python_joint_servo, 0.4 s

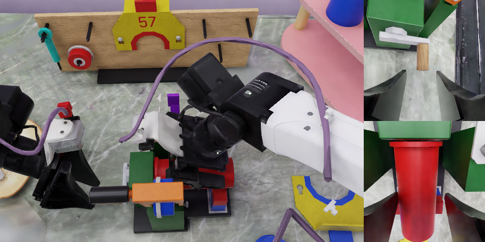R joints 42 99 79 -48 -21 -48, 257 -25 120, 1 49 -87, 100 5 4, 68. L joints -5 90 56 -64 61 78, 210 156 118, -14 -87 -47, -94 -3 33, 46. Camera 5 -10 706, 51 1 -86, 1 -100 -1
right.servo_j([0.727, 1.736, 1.371, -0.844, -0.364, -0.834])
right.gripper.move(0.068)
left.servo_j([-0.084, 1.564, 0.970, -1.126, 1.072, 1.355])
left.gripper.move(0.046)

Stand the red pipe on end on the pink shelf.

right.servo_j([0.726, 1.768, 1.335, -0.834, -0.354, -0.829])
right.gripper.move(0.069)
left.servo_j([-0.084, 1.564, 0.970, -1.126, 1.069, 1.355])
